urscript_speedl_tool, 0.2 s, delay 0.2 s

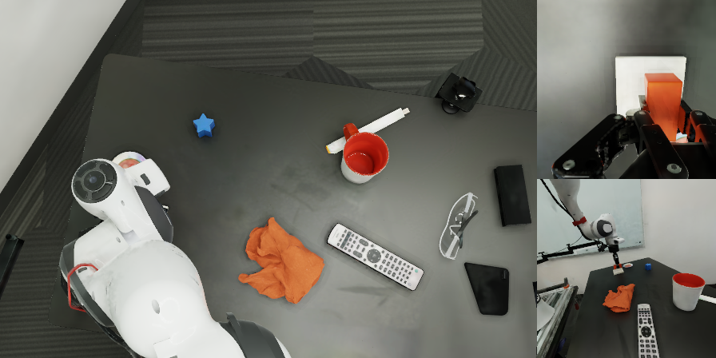R -258 1259 205, 0 100 0, -98 0 18, 30. Camera 1308, 0 98 22, 100 0 0

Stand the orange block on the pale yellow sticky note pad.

speedl(in_tool([0.002, -0.001, 0.000, 0.00, 0.00, 0.00]), a=5)
rq_move(255)
